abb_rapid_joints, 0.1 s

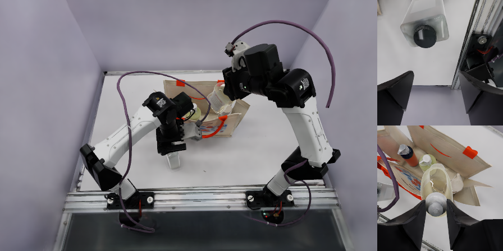R joints 40 95 139 -80 8 3, 285 -91 424, 68 41 -60, 54 -84 4, 30. L joints -48 90 98 -97 4 36, 166 141 237, -3 -8 -100, -99 -10 4, 68. Camera -167 50 963, 50 0 -87, -1 -100 0
T_ROB_R: MoveAbsJ [40.3,94.8,138.9,-80.3,8.4,3.1], vmax, fine, tool0;
T_ROB_R: g_MoveTo 30.2;
T_ROB_L: MoveAbsJ [-48.0,89.6,98.3,-96.9,4.0,36.3], vmax, fine, tool0;
T_ROB_L: g_MoveTo 67.7;

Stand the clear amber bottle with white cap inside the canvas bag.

T_ROB_R: MoveAbsJ [40.2,94.2,139.8,-74.4,11.0,5.1], vmax, fine, tool0;
T_ROB_R: g_MoveTo 0.0;
T_ROB_L: MoveAbsJ [-50.5,88.8,97.5,-91.6,6.0,40.0], vmax, fine, tool0;
